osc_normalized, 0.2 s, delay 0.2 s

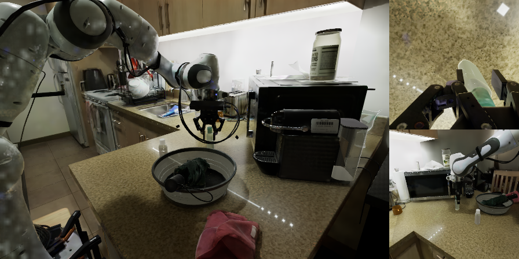R 689 67 72, -2 -2 -100, -57 82 0, 41. Camera 98 -512 400, 62 71 -33, 74 -67 -4

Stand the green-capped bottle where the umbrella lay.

[0.003, 0.001, -0.002, 0.008, 0.002, -0.004, 1.00]
